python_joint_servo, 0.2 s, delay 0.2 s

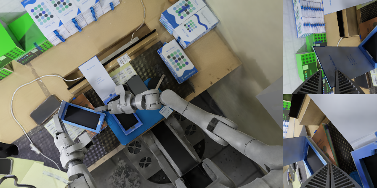R joints -60 3 -25 -69 100 -38 -38, 588 214 40, 37 72 -58, -27 -52 -81, 0. L joints 97 71 -6 -128 28 28 -42, 623 354 234, 84 -3 -54, -53 12 -84, 25. Camera 393 86 1403, 10 -7 -99, -57 -82 0
right.servo_j([-1.044, 0.049, -0.438, -1.201, 1.737, -0.670, -0.668])
right.gripper.move(0.000)
left.servo_j([1.693, 1.237, -0.110, -2.235, 0.485, 0.481, -0.732])
left.gripper.move(0.025)

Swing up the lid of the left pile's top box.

left.servo_j([1.587, 1.220, -0.069, -2.152, 0.485, 0.391, -0.787])
